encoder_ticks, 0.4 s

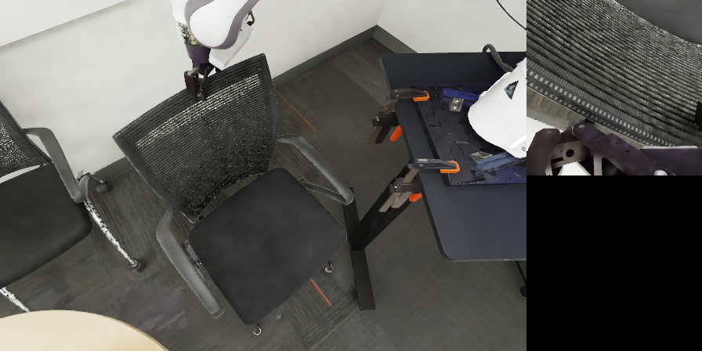R joints -11 55 -5 -84 5 138 11, 676 -188 162, -2 1 -100, 50 86 0, 88. Camera 560 415 755, -2 -48 -87, -100 4 0
1918,2670,1986,1091,2108,3614,2171,88

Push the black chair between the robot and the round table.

1941,2599,1967,975,2128,3669,2275,88
